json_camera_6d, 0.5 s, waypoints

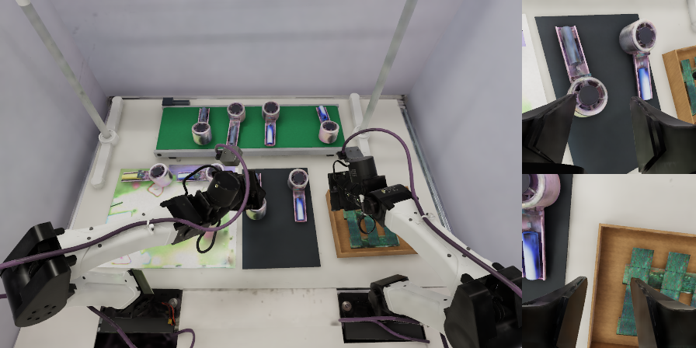R 228 70 850, -10 -9 99, 99 -13 8, 44. L -26 47 804, 43 -36 83, 88 -1 -47, 56. Camera 851, 2 -52 -86
{"right": {"position": [0.228, 0.070, 0.850], "rotation": [-0.125, -0.987, -0.102, 0.988, -0.133, 0.084], "gripper": 0.044}, "left": {"position": [-0.026, 0.047, 0.804], "rotation": [-0.181, -0.931, -0.317, 0.884, -0.014, -0.466], "gripper": 0.056}}

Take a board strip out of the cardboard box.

{"right": {"position": [0.258, 0.115, 0.852], "rotation": [-0.050, -0.998, 0.049, 0.998, -0.048, 0.043], "gripper": 0.044}, "left": {"position": [-0.021, 0.032, 0.785], "rotation": [-0.322, -0.893, -0.315, 0.799, -0.077, -0.597], "gripper": 0.056}}
